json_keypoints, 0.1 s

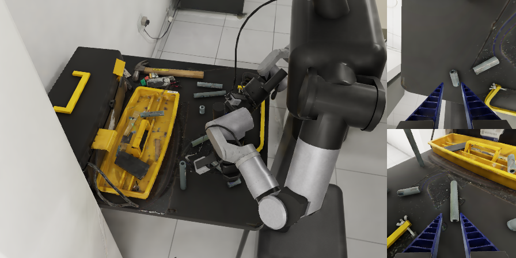R 247 -82 39, 61 60 -52, 69 -72 -2, 37. L 182 143 66, -4 -2 -100, 38 -92 0, 38. Camera 190 763 1080, 11 -62 -78, -98 -19 1
{"right": {"points": [173.7, -153.4, 101.9, 227.2, -61.0, 40.0, 266.7, -102.6, 38.8]}, "left": {"points": [187.0, 146.0, 186.2, 192.7, 116.6, 66.5, 170.6, 169.7, 66.2]}}

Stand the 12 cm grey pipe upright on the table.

{"right": {"points": [173.4, -154.6, 98.6, 226.8, -62.0, 36.7, 266.7, -103.8, 35.7]}, "left": {"points": [186.9, 146.1, 186.2, 192.8, 116.3, 66.5, 170.5, 170.1, 66.2]}}
